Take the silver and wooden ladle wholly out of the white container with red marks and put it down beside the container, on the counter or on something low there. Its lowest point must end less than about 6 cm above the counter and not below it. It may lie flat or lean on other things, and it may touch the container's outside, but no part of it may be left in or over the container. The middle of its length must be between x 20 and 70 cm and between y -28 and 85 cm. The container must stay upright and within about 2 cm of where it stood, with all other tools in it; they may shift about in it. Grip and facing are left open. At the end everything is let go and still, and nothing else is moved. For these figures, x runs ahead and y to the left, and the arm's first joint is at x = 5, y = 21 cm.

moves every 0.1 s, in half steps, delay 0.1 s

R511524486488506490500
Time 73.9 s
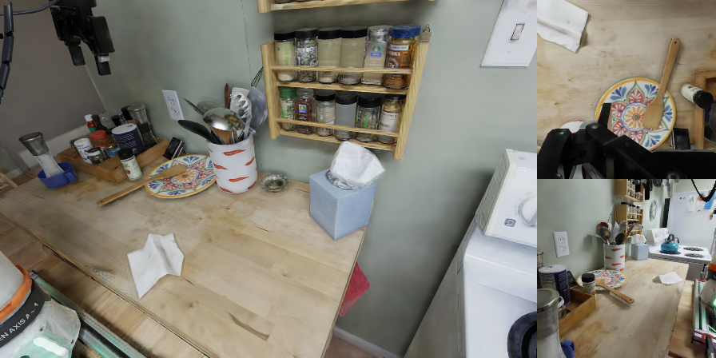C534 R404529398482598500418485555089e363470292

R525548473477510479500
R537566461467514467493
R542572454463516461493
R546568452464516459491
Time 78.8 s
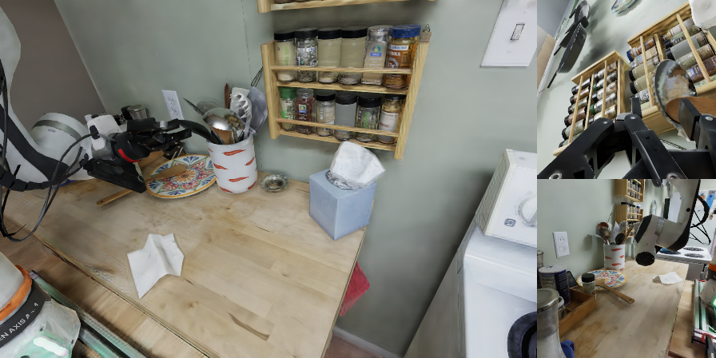C534 R448559391596473490528579554040e384473343

R556488500502498498488
R562490498500500500491
R564490494
R558488494
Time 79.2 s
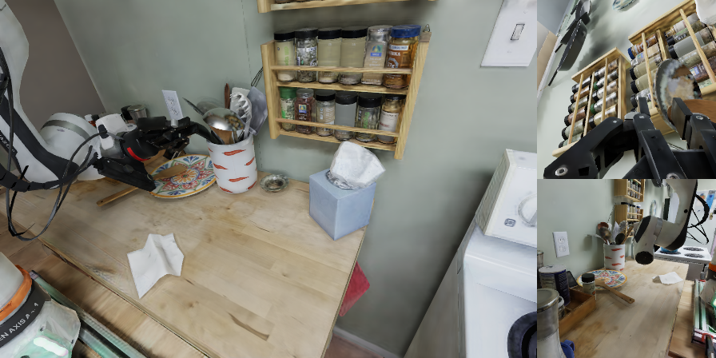C534 R454558391595470491529578555028e385473342

R552484496
R542484496
R536484497
R530486497
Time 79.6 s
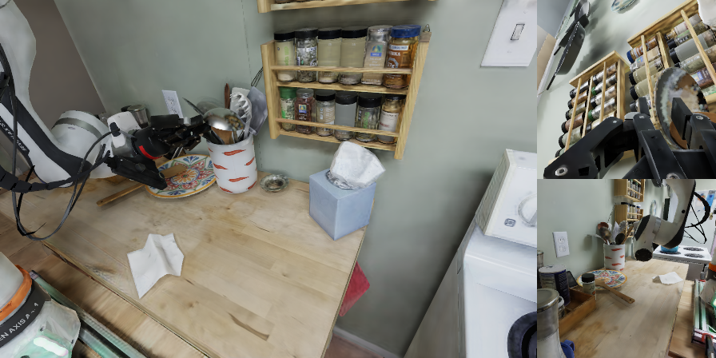C534 R462556390595471491529578556028e386472340

R528488497
R526488497
R526488497
R524488497
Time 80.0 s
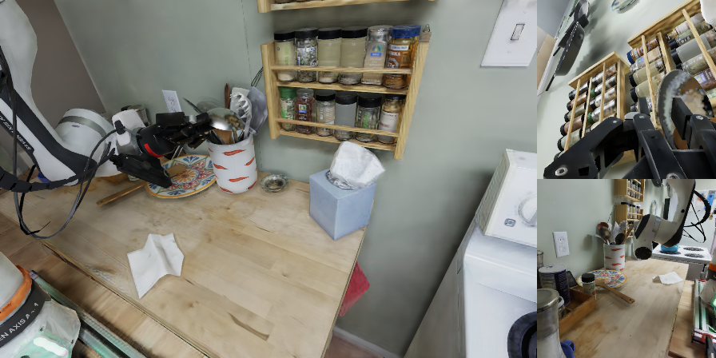C534 R464556390595471491529578556028e386472339

R524488497
R518490499
R514492499
R510494500
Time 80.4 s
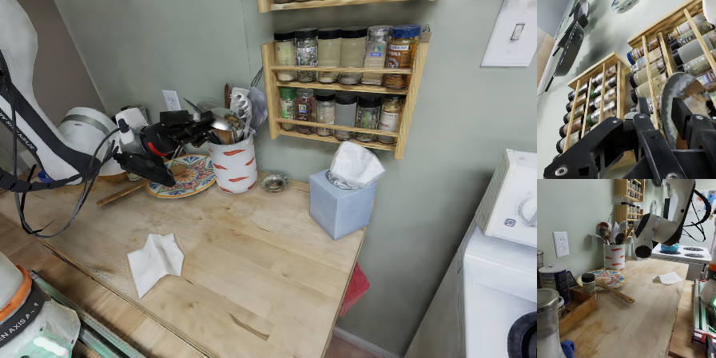C534 R467555390595471491529578556028e386472339

R508494500
R508494500498500504472
R508494500498500504472
R506494500498500502475
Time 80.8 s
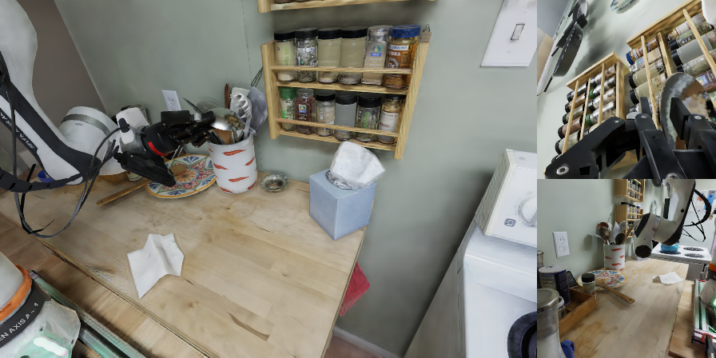C534 R467555390595471491529578556020e386471338

R504494498498500500486
R500496498498500500492
R500498496498500500492
R500498496500502500492
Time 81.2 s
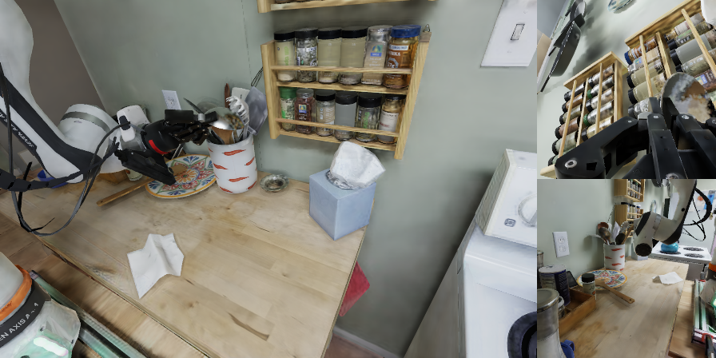C534 R468554390596472492528579555008e384471337

R500498496
R500500496
R500500496
R500500496
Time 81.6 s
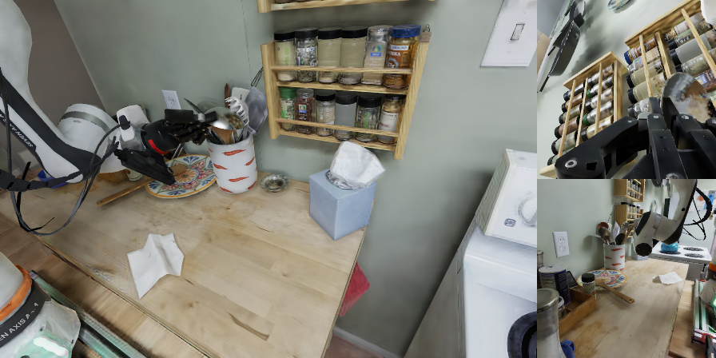C534 R468554390596472492527579555008e384471337

R500500496
R500500496
R500500496
R500500496
R500500496
R500500496
R500500496
R500500496
R500500496
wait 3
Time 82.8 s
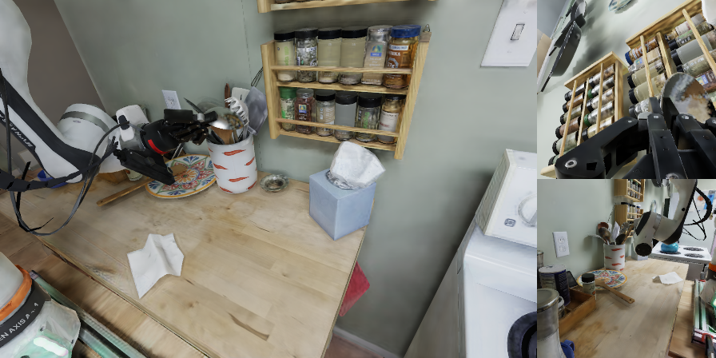C534 R467554390596472491528579555008e384471337

hold
R504492494
R506484488
R507460478
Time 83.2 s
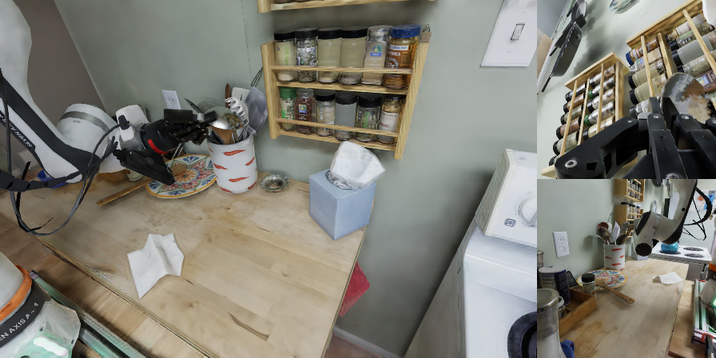C534 R467554390596472491528579555008e383470336

R509440470
R510416460
R510400452
R506390444
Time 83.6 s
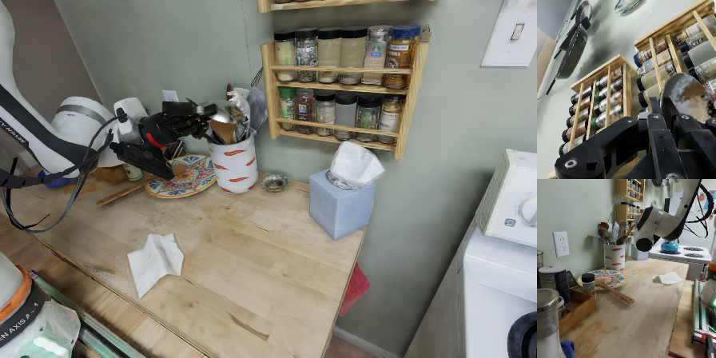C534 R470546386595472489529578555008e375469329

R502386440
R498398444
R494414452496494500492
R491438468494492500492
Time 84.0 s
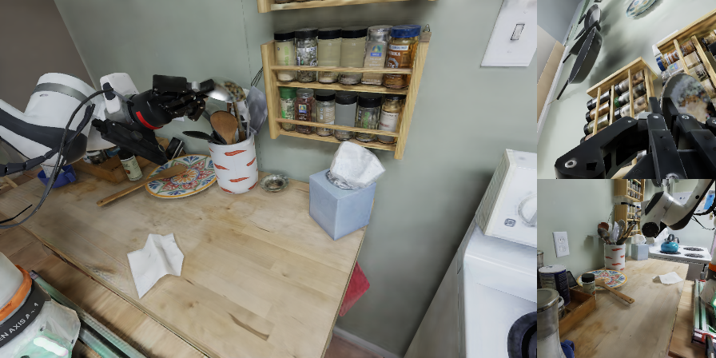C534 R472533379595473486530577556008e360468316

R489456482494492500492
R490476496494490500492
R490488506494490500492
R492496512494490500492
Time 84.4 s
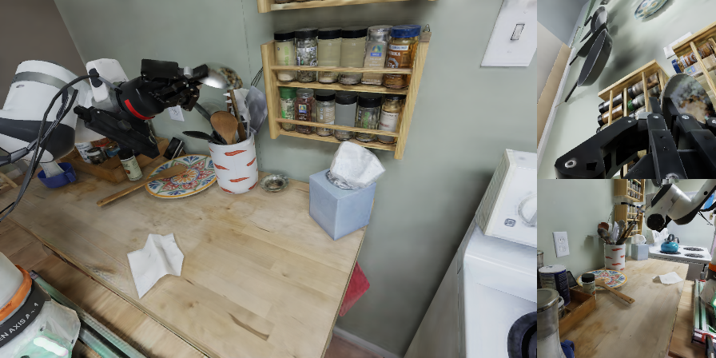C534 R471527374595472485531577556008e352470308

R495498516492490500492
R495498516492490500492
R495498516492490500492
R495500514494490500492
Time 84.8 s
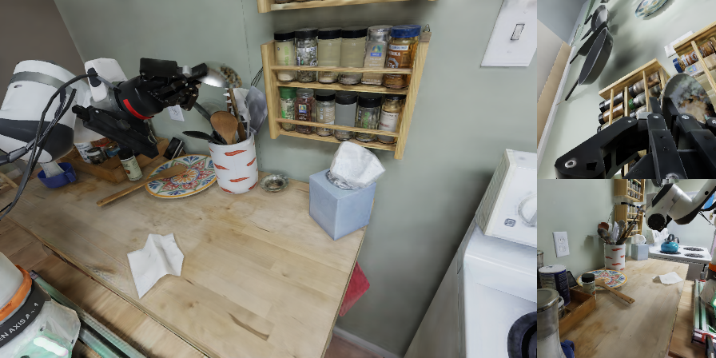C534 R471526374595472486531578555008e351471307

R494500510496492500492
R496500508
R496498504
R500498504
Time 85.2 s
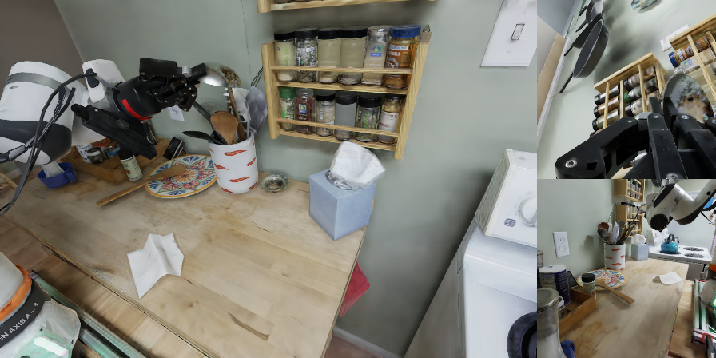C534 R470527375595472491529579554008e350471305

hold
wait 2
R502472488502506504493
R501444474500512508493
R498418460500518510493
